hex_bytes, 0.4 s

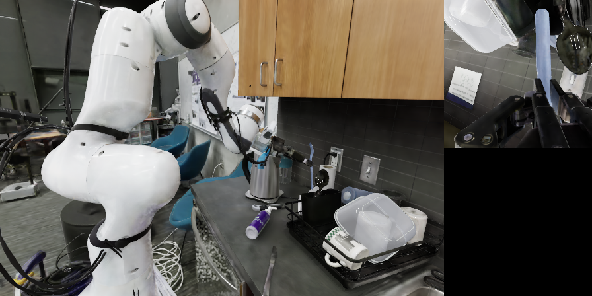R 323 251 765, 88 40 -27, 16 28 95, 13. Camera 519, 0 24 97, 100 1 0

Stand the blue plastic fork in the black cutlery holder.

9DA8218C281C7C47A4FFE
